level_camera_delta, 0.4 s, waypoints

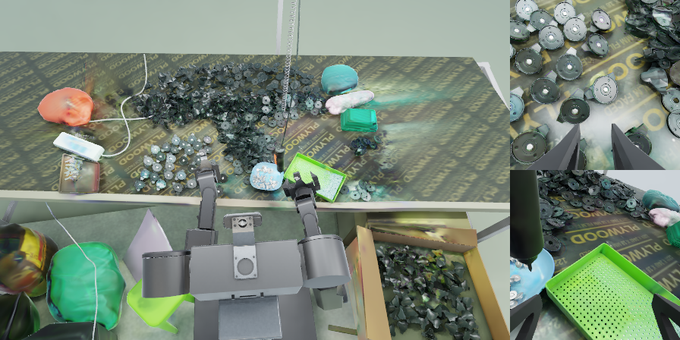R 167 1178 625, -5 37 93, 95 -28 16, 99. L -225 1185 672, -13 72 68, 98 -2 21, 27. Camera 1278, -2 87 49, 100 2 0

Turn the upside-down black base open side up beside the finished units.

R500503499 L586524568453487490501
